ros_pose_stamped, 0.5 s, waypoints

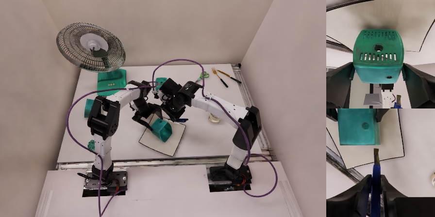R 239 -34 185, 22 26 -94, 76 -65 0, 13. L 267 59 90, -26 -32 -91, 76 -65 1, 77. Camera -210 42 964, 55 -3 -84, -5 -100 0
right_pose: {position: {x: 0.2387, y: -0.0341, z: 0.1847}, orientation: {x: -0.894, y: -0.414, z: -0.155, w: 0.073}}
right_gripper: {position: 0.0130}
left_pose: {position: {x: 0.2672, y: 0.0590, z: 0.0900}, orientation: {x: 0.889, y: 0.407, z: -0.187, w: 0.093}}
left_gripper: {position: 0.0774}

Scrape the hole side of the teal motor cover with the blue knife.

right_pose: {position: {x: 0.2471, y: -0.0488, z: 0.1951}, orientation: {x: -0.853, y: -0.454, z: -0.218, w: 0.135}}
right_gripper: {position: 0.0000}
left_pose: {position: {x: 0.2736, y: 0.0860, z: 0.1547}, orientation: {x: 0.968, y: 0.219, z: -0.053, w: 0.110}}
left_gripper: {position: 0.0547}
